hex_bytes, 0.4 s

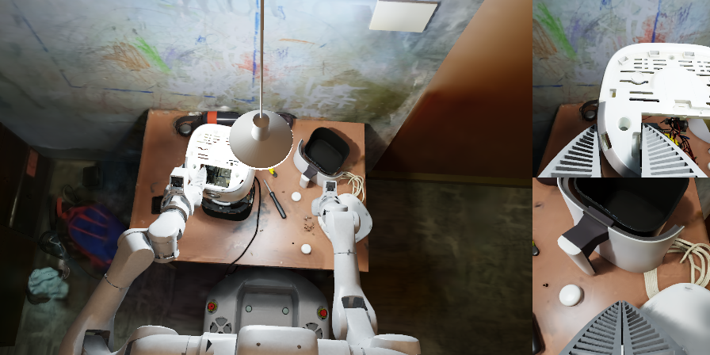R 233 1533 448, 2 91 42, 100 0 -5, 0. L -202 1208 447, 7 64 77, 100 0 -10, 51. Camera 1616, 1 94 33, 100 -2 0

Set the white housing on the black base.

800800800800800800FFF61481F9898067EA7E8ED3
